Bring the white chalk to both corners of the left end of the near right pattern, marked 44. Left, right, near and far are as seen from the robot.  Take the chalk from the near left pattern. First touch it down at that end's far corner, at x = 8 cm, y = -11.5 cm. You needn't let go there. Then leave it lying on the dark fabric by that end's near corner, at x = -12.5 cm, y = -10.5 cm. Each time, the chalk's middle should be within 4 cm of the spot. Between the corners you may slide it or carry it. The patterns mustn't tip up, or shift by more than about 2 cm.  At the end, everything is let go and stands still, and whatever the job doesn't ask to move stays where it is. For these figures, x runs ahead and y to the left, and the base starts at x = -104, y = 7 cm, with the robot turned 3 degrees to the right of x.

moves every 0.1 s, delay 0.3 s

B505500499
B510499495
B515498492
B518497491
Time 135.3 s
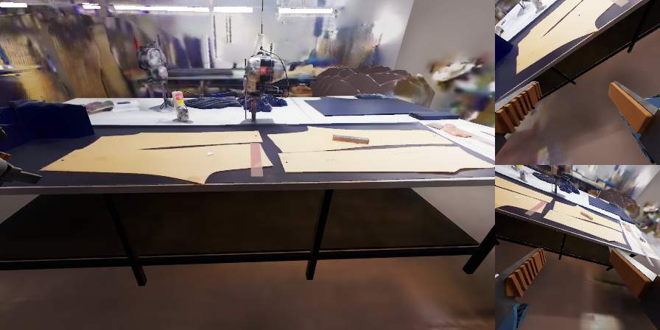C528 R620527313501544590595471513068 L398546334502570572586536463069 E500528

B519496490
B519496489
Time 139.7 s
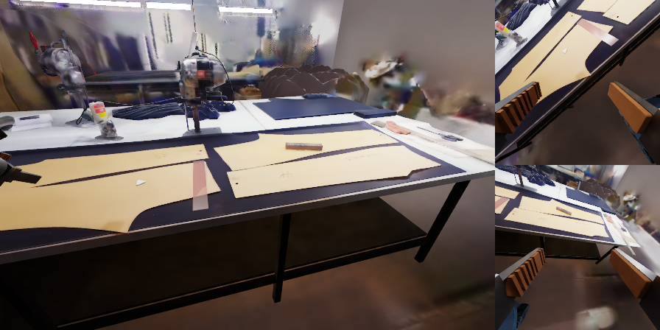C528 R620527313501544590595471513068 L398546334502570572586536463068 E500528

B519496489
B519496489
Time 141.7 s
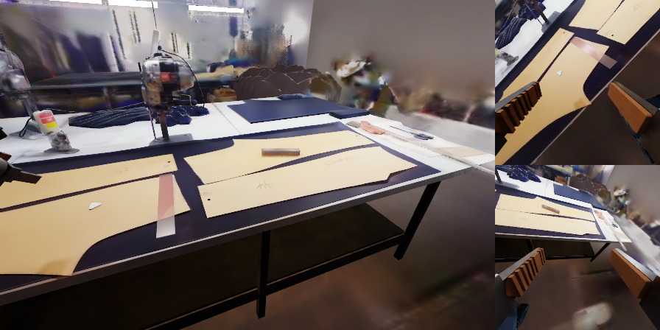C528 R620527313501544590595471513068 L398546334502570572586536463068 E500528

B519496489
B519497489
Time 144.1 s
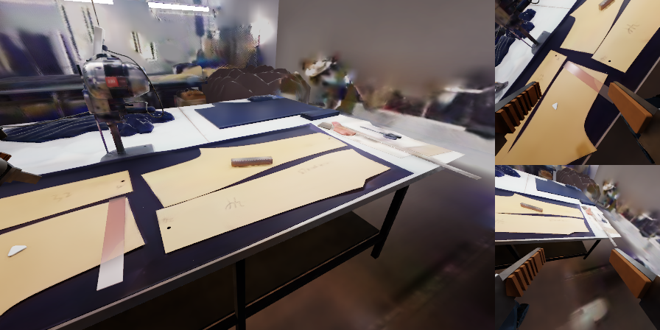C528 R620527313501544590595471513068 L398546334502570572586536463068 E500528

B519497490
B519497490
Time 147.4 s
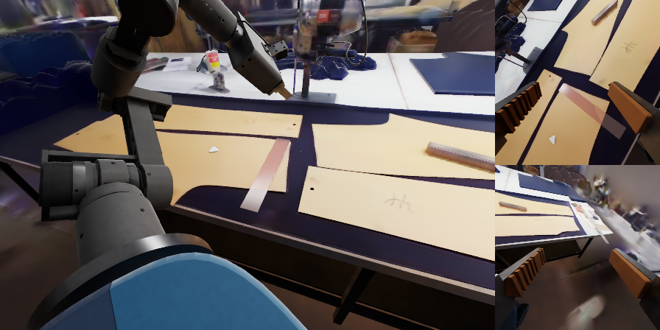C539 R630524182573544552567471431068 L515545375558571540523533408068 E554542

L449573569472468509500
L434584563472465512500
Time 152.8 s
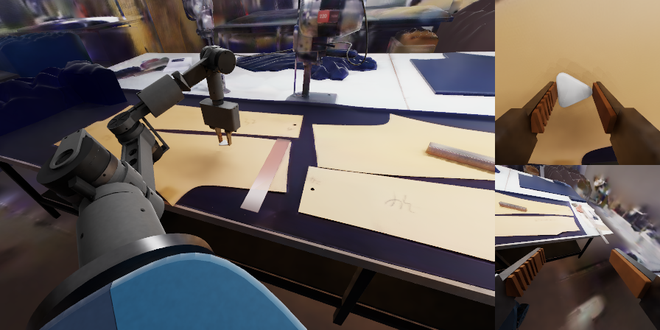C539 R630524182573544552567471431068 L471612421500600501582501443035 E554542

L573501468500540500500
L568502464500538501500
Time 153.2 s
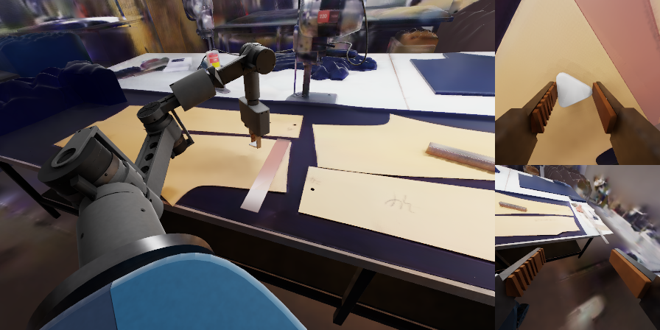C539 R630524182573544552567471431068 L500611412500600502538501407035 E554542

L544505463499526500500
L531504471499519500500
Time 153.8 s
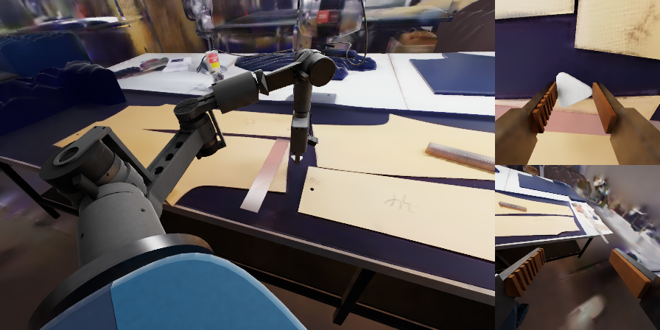C539 R630524182573544552567471431068 L531613390500600500475500403035 E554542

hold
hold
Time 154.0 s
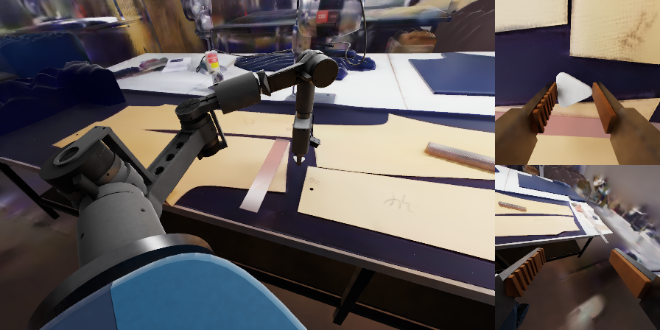C539 R630524182573544552567471431068 L532613390500600500474500404035 E554542

L500503500
L500506500
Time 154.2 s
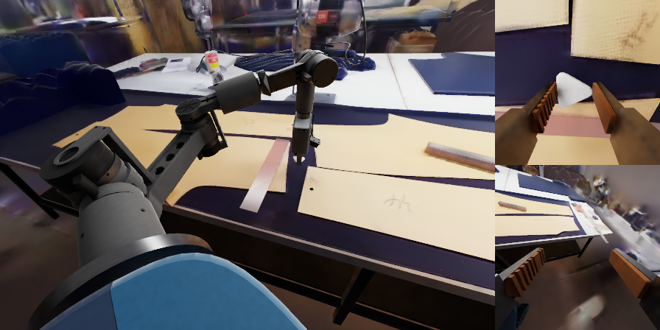C539 R630524182573544552567471431068 L532613390500600500474500403035 E554542

L500506500
L500505501
L500504501
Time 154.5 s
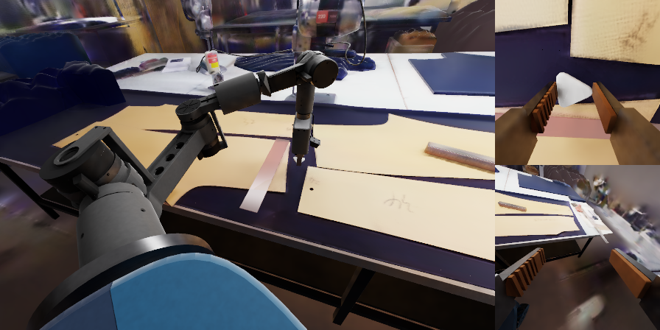C539 R630524182573544552567471431068 L532614390500600500474500404035 E554542

L500504500
L500504500
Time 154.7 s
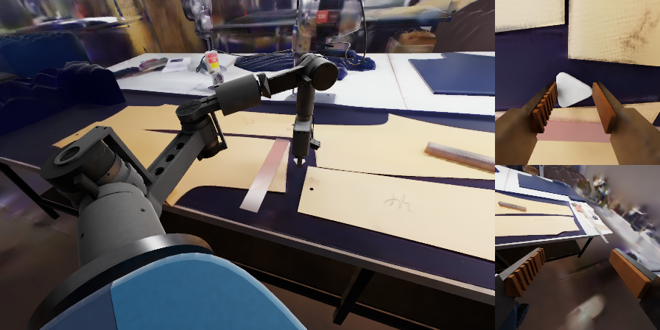C539 R630524182573544552567471431068 L532615389500600499473500404035 E554542

L500503500
L500503500
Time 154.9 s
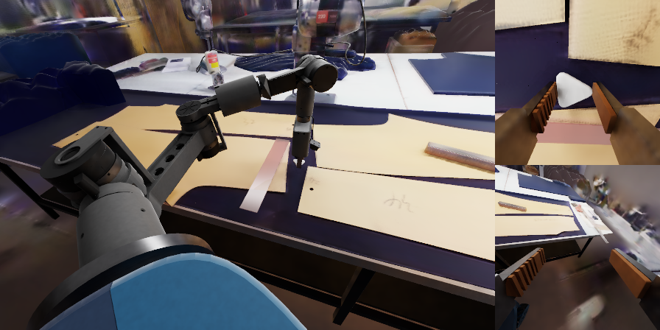C539 R630524182573544552567471431068 L532617389500600499473500404035 E554542

L500503500
L500502501
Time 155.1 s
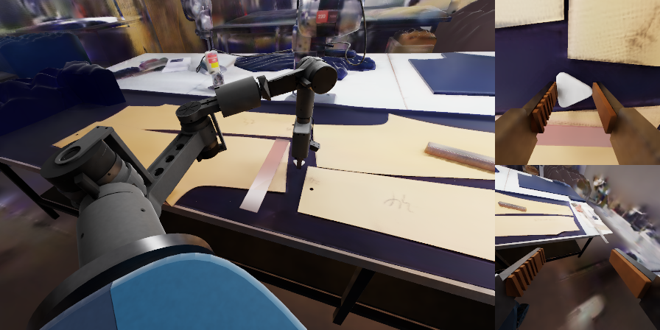C539 R630524182573544552567471431068 L532617389500600499473500404035 E554542

L500502501
L500502500
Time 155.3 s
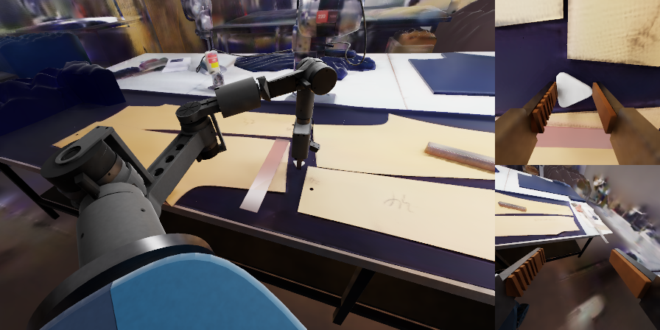C539 R630524182573544552567471431068 L532618389500600499473500404035 E554542

L501502500
L501502500
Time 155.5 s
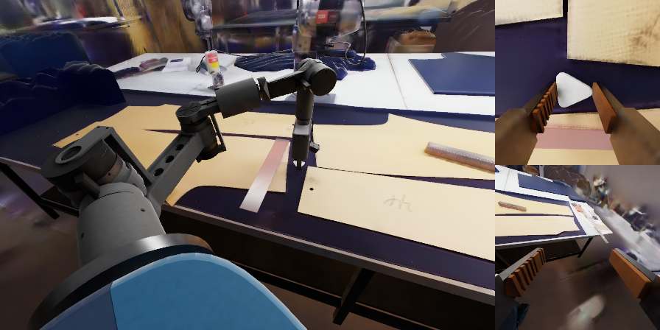C539 R630524182573544552567471431068 L532618389500600500473500404035 E554542

L500502500
L500503500
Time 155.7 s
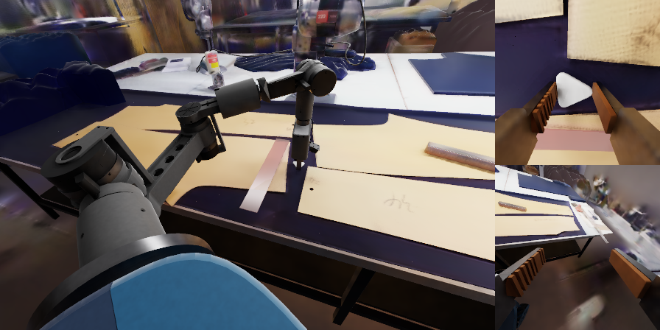C539 R630524182573544552567471431068 L532619390500600499473500404035 E554542

L500503500
L500502500
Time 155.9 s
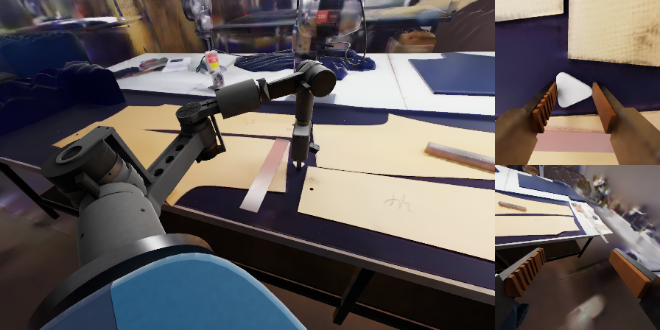C539 R630524182573544552567471431068 L532619390500600499473500404035 E554542

L500502500
hold
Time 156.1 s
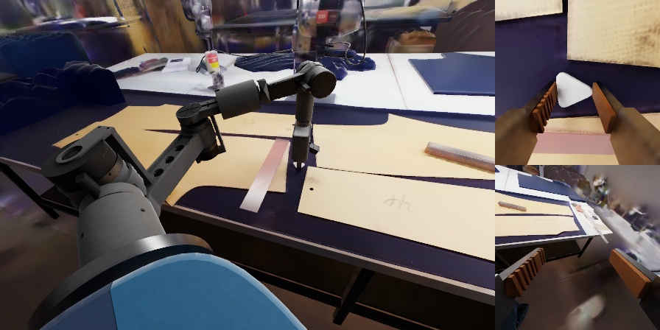C539 R630524182573544552567471431068 L532620390500600500473500404035 E554542

hold
hold
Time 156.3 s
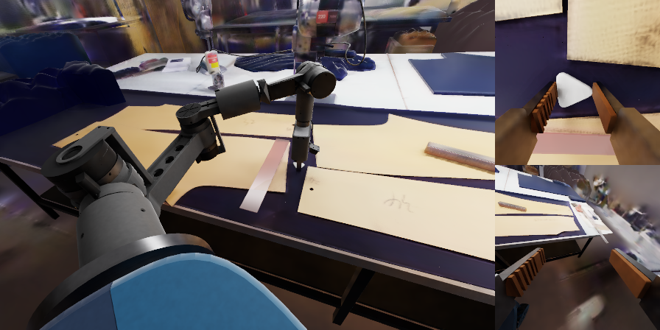C539 R630524182573544552567471431068 L532620390500600500473500404035 E554542

hold
L500502500
L500503501
L500502501
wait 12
L500496500
L500490500
L501487499
L501489500
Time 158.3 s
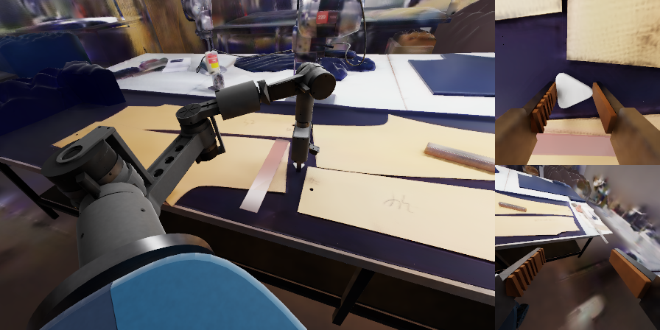C539 R630524182573544552567471431068 L532620390500600500473500404035 E554542

L500495500
hold
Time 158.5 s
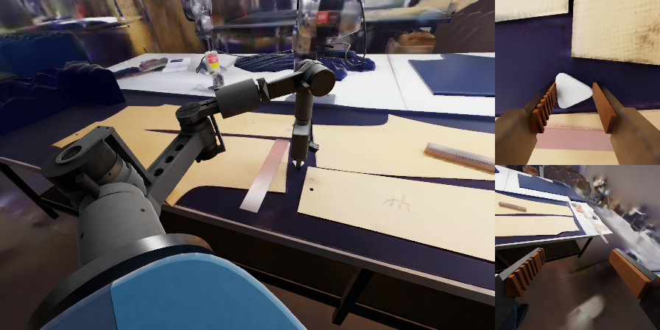C539 R630524182573544552567471431068 L532617390501600500474500403035 E554542

hold
hold
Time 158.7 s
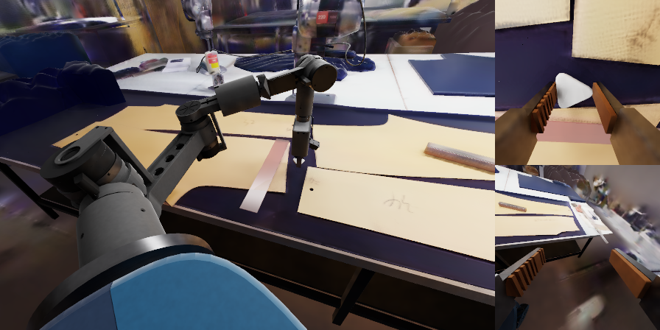C539 R630524182573544552567471431068 L532616391501600500474500404035 E554542

hold
L501500498
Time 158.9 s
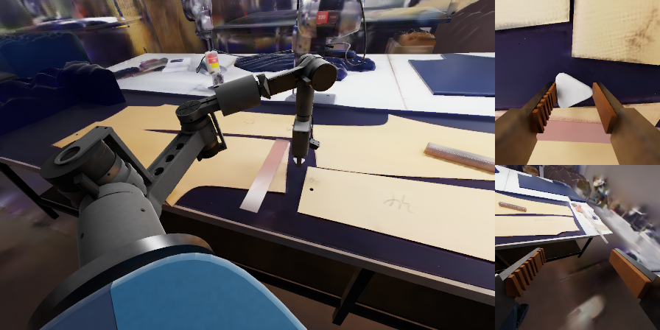C539 R630524182573544552567471431068 L532616390501600500474500404035 E554542

L501499491500501500500
L501498482
L501497474500502499500
L499496468500503498500
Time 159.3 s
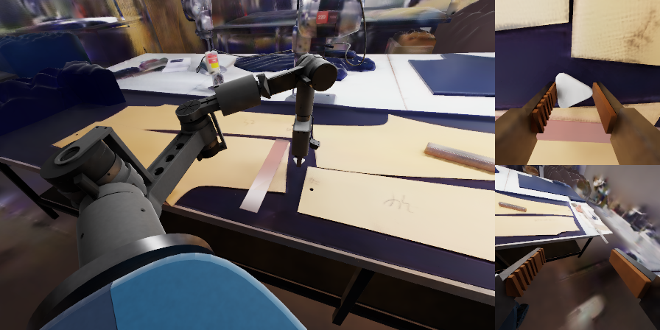C539 R630524182573544552567471431068 L532615389501600500473500404035 E554542

L494496462
L490497458499502499500
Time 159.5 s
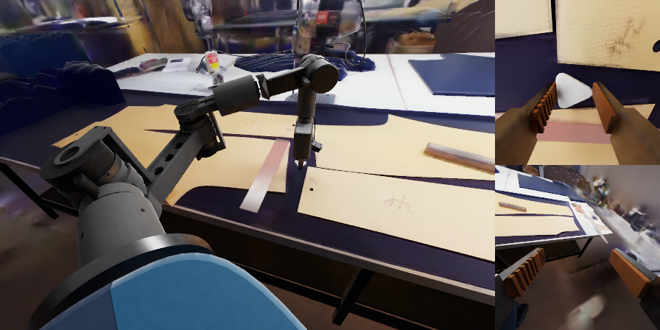C539 R630524182573544552567471431068 L533615385501600500472500404035 E554542

L486498456499503500500
L481500456500503501500
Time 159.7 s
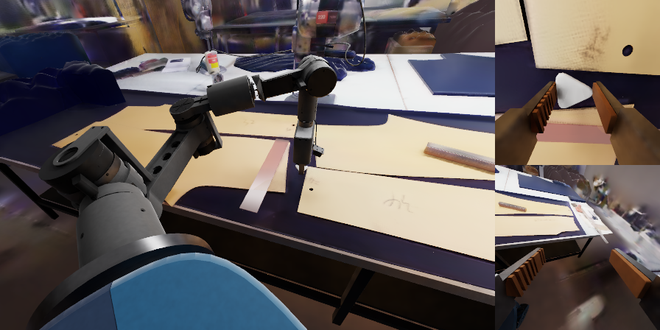C539 R630524182573544552567471431068 L532613377502600500471501404035 E554542

L477502458500503501500
L475503462
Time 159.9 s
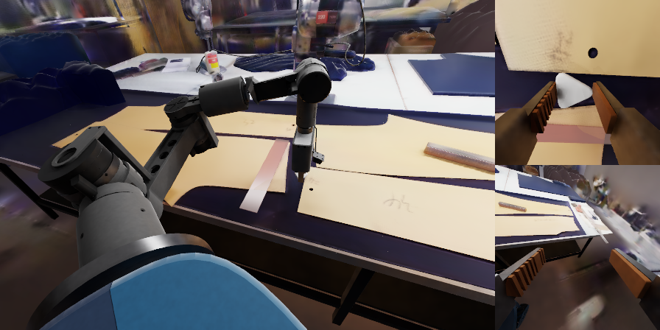C539 R630524182573544552567471431068 L528613365502600499469500405035 E554542

L475504466500502501500
L477504472
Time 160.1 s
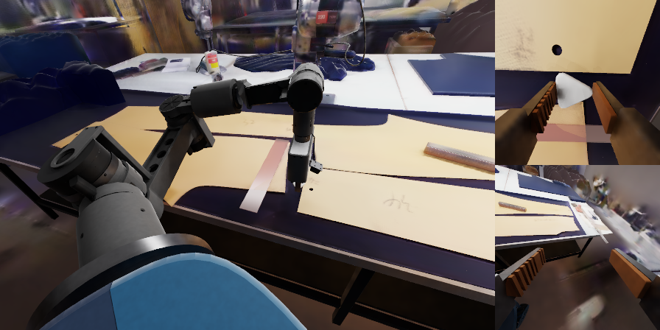C539 R630524182573544552567471431068 L525613358502600500468500405035 E554542

L482504480500502501500
L490503489
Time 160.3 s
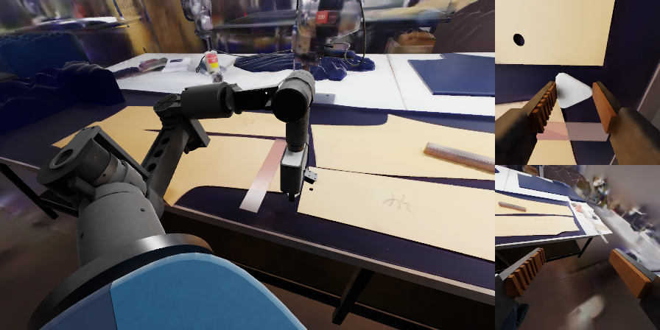C539 R630524182573544552567471431068 L519613350501600500467500406035 E554542

L496501496
hold
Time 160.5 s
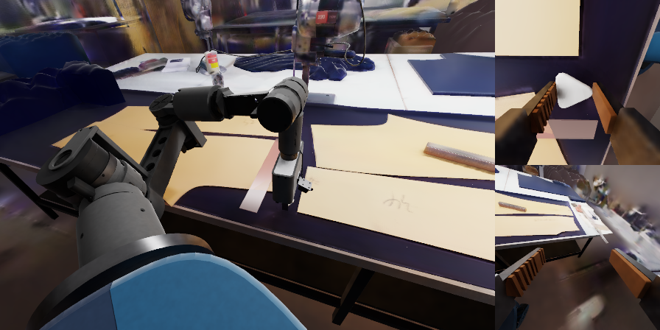C539 R630524182573544552567471431068 L515614345500600500465500406035 E554542

hold
hold
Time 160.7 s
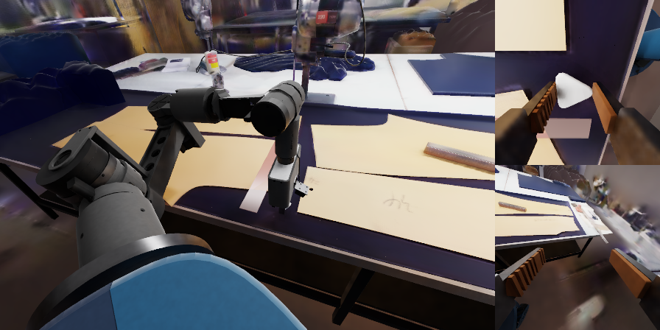C539 R630524182573544552567471431068 L513614343500600500465500406035 E554542

hold
L500506500
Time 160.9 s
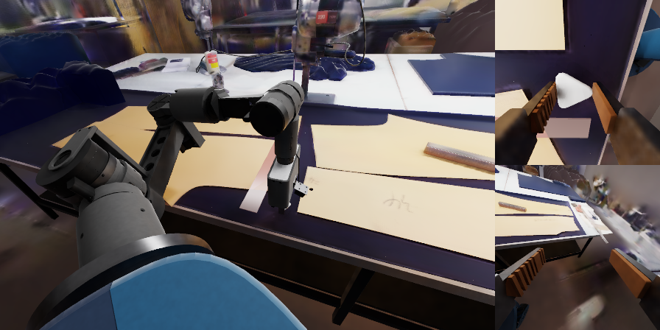C539 R630524182573544552567471431068 L513614343500600500465500406035 E554542

L501510501501499501500
L500510501
L500508500
L500507500
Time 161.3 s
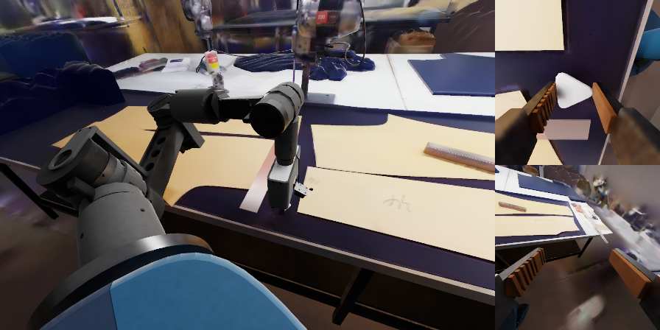C539 R630524182573544552567471431068 L513616343500600500465500406035 E554542

L500507500
L500506500
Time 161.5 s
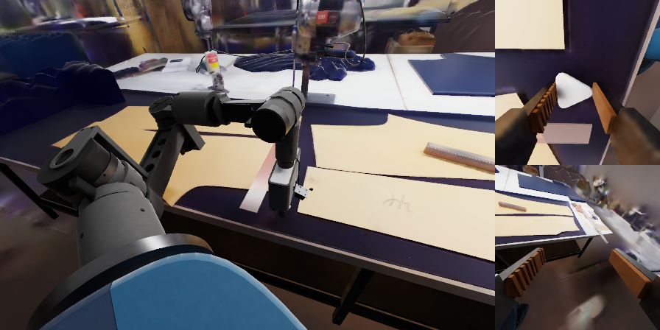C539 R630524182573544552567471431068 L513617343500600501466500406035 E554542

L500504500
L500503500
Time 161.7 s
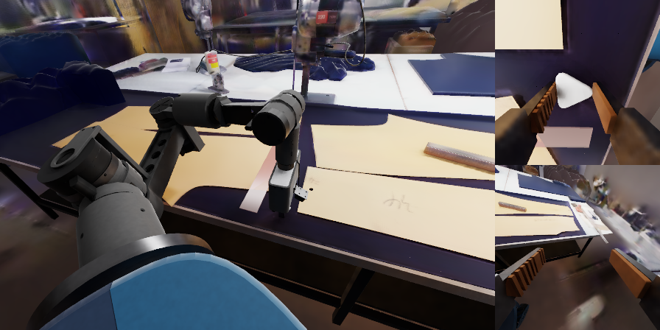C539 R630524182573544552567471431068 L513619343500600501465500406035 E554542

L500502500
L500501499500500500514
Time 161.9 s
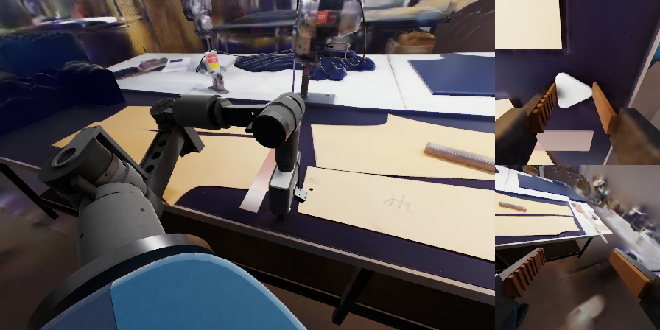C539 R630524182573544552567471431068 L513620343500600501465500406035 E554542

L500501499500500500511
hold
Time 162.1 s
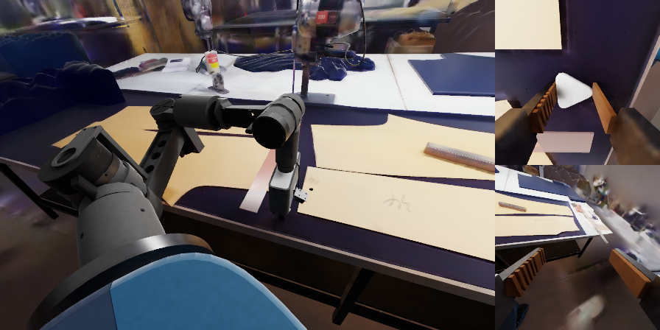C539 R630524182573544552567471431068 L513620343500600501465500406035 E554542

hold
hold
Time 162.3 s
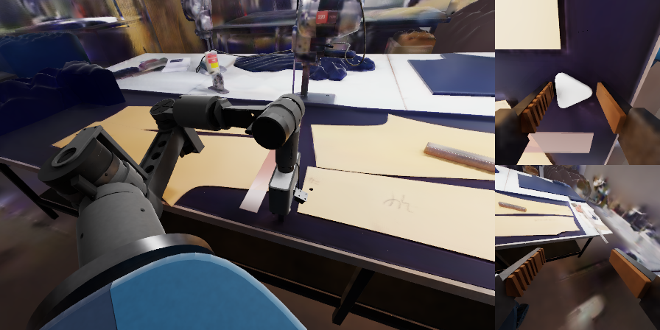C539 R630524182573544552567471431068 L513620343500600501465500406047 E554542

hold
hold
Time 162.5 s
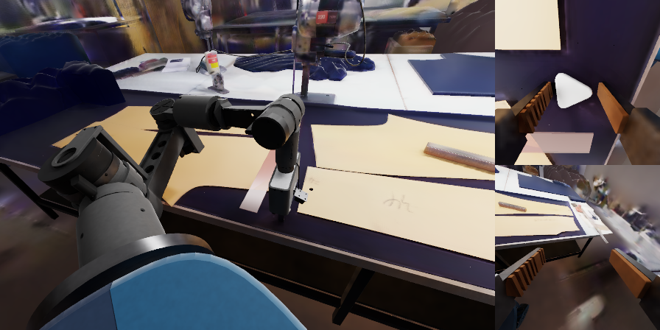C539 R630524182573544552567471431068 L513620343500600501465501406046 E554542

L500495500500500500522
L500489500500500500522
L500486500500500500506
L500486500
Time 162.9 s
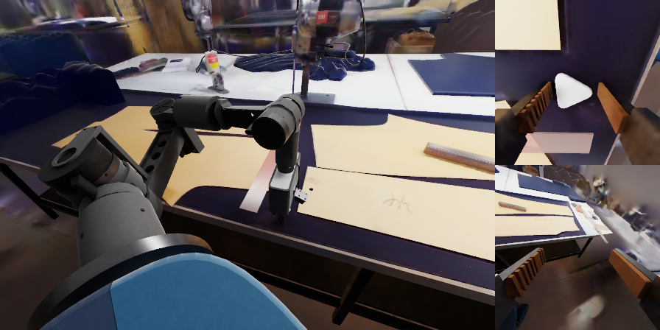C539 R630524182573544552567471431068 L513620343500600501465501406054 E554542

L500492500
hold
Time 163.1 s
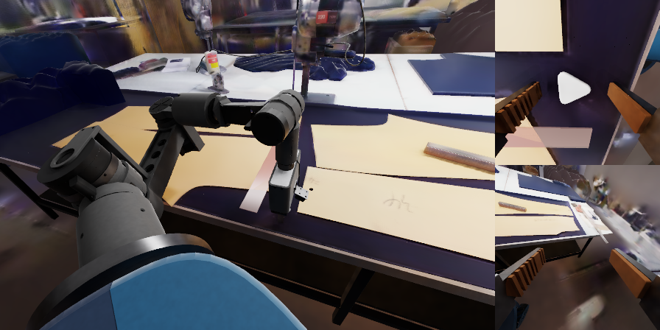C539 R630524182573544552567471431068 L513617343500600501466501406068 E554542

hold
hold
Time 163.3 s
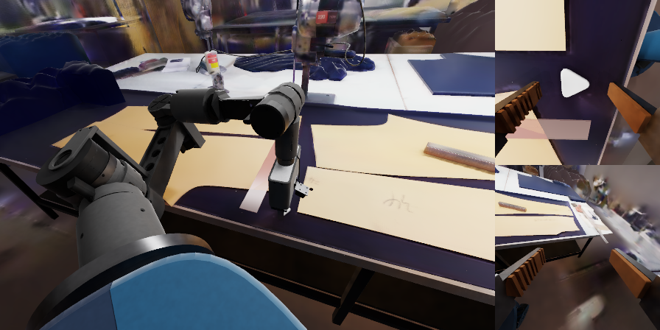C539 R630524182573544552567471431068 L513614343500600501466501406068 E554542

hold
L497492502500498501500
